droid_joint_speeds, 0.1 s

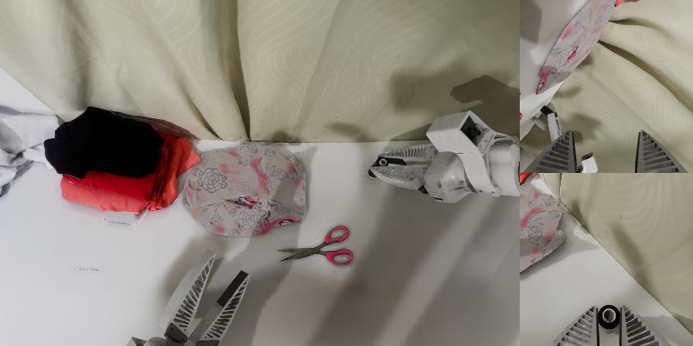R joints -8 -67 -92 -95 60 -37 27, 614 -217 53, 37 43 -82, 78 -63 2, 23. L joints 131 24 4 -123 -142 21 -5, 417 77 130, 87 -49 2, 31 58 75, 69. Camera 383 36 629, 35 -3 -94, -2 -100 2

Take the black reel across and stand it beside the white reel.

[0.04, 0.03, -0.02, 0.03, -0.01, -0.01, 0.03, 0.90, 0.00, 0.00, 0.00, 0.00, 0.00, 0.00, 0.00, 0.42]
